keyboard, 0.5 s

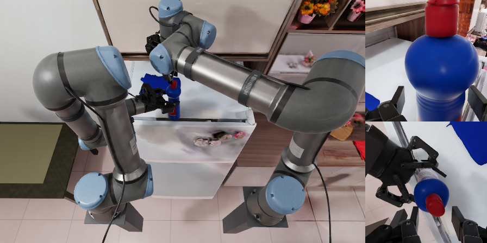R -28 670 641, 0 100 1, 39 -1 92, 43. L -23 801 643, 82 28 49, 52 -2 -86, 77. Camera 947, 2 85 53, 100 -2 0

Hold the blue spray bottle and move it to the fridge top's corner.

R> d1 f13 x1 L> a1 s1 q1 x40
